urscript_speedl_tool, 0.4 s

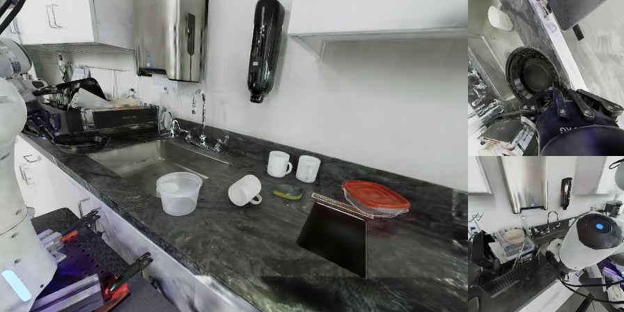R -649 265 695, 36 92 19, -83 40 -38, 12. Camera 336, 4 35 94, 100 -10 0

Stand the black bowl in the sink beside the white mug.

speedl(in_tool([0.001, 0.001, 0.000, 0.00, 0.01, 0.00]), a=5)
rq_move(255)
